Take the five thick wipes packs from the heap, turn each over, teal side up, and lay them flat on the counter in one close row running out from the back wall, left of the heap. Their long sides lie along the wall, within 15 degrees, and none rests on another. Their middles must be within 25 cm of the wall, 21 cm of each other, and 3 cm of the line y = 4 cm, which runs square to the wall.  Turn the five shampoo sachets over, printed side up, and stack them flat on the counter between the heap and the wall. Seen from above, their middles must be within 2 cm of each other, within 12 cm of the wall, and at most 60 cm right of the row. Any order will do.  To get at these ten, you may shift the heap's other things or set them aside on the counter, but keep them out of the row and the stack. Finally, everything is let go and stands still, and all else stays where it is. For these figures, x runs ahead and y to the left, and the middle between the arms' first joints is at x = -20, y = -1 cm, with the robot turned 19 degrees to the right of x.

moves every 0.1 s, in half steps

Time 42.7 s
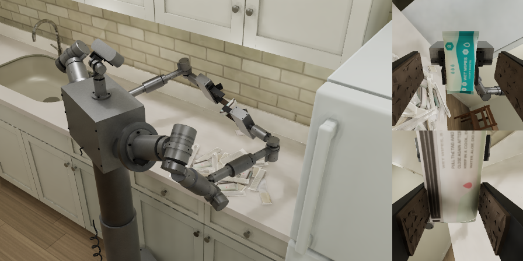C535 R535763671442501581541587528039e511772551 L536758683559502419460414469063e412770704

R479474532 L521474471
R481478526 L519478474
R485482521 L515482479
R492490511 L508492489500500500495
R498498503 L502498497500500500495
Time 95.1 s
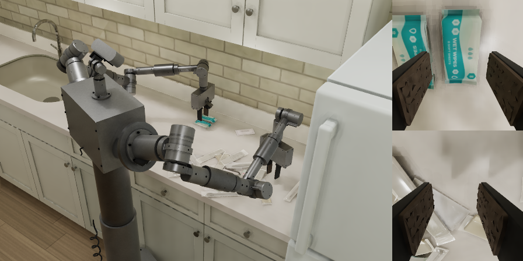C535 R582808610501600495558496419037e544761537 L511809726500600501442501418047e421747725

R392486533500534497500e441534531
R391480527500538497500e436532530
R389476523502540497500e432530530
R391474517502540497500e431528527
R395472513503540500500e430524526
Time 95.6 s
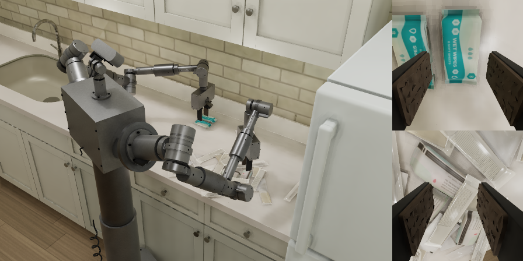C535 R554802616502600495524495403037e528769545 L511809726500600501442501418047e421747725

R401468507504542501500e431520524
R409468503504542501500e436518520
R418468500504538501500e440514518
R428470497504534501500e445510515
R439474495503530502500e452508512
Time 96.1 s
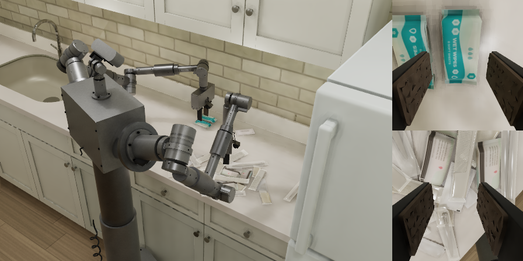C535 R533793617500600499488499401037e513773550 L511809726500600501442501418047e421747725

R452480495502526501500e460506511
R466486495502520501500e471504506
R480492498502510501500e483502503
R491496499e494500501
hold
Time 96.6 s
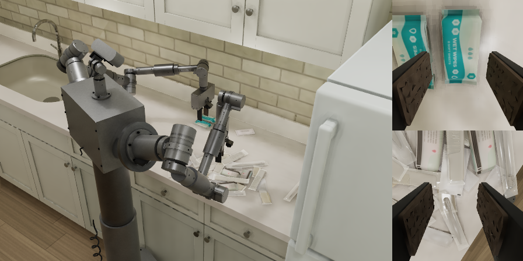C535 R526791616500600500476500403037e506774550 L511809726500600501442501418047e421747725

hold
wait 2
R502530501e493510485
R503598502500496500500e476530455
R497650498500494500500e462542430
R491628489499494502500e465532440
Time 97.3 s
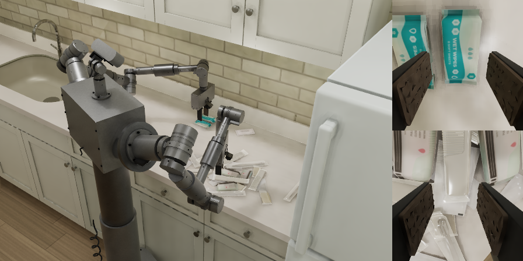C535 R526811615500600500478500402037e502779542 L511809726500600501442501418047e421747725

R494558491e483514473
R500512497
R500500500
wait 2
R500502503
R501504508
R501504508
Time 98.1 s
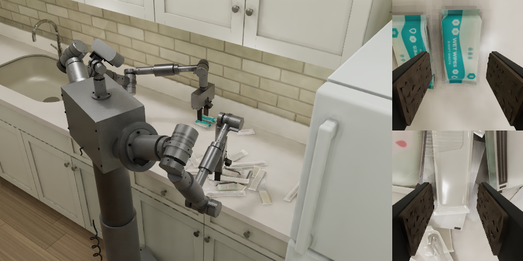C535 R526816616499600499480499402037e500780540 L511809726500600501442501418047e421747725

R500504503
R500506500
R500506500
R500506500
R500508500
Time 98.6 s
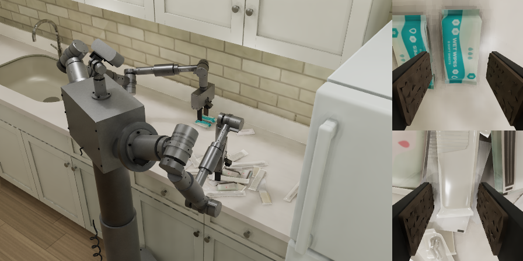C535 R526817616499600500480500402037e500780540 L511809726500600501442501418047e421747725

R500510500
R500508500
R500506500
R500506500
R500500500
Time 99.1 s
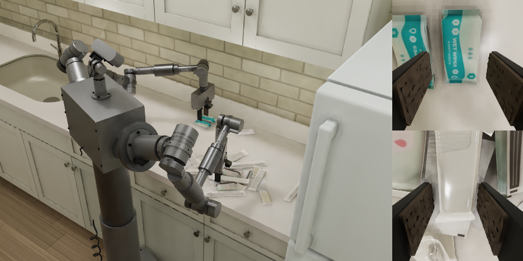C535 R526818616499600500480500402037e500781539 L511809726500600501442501418047e421747725

R500500500
R501500498
R500498500
R498496499
R500496497
hold
R500498500
hold
R500498500498500499495
R500498500498502499495
R500500500500500500493
R500500500500500500493
R500500500500500500493
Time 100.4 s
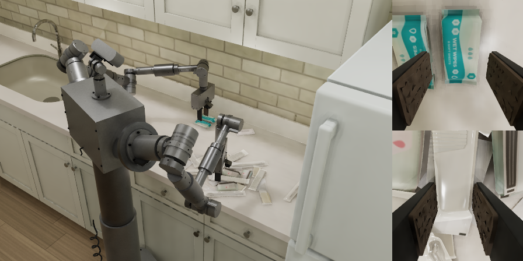C535 R526818616500600499479499402029e500781539 L511809726500600501442501418047e421747725

R500500500500500500493
R500500500500500500493
R500500500500500500495
R500500500500500500506
hold
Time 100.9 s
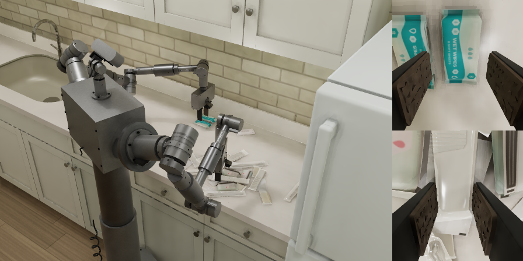C535 R526818616500600499479499402029e500780540 L511809726500600501442501418047e421747725

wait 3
R500480500
R500460500
R502454501
R500454500
R500472500
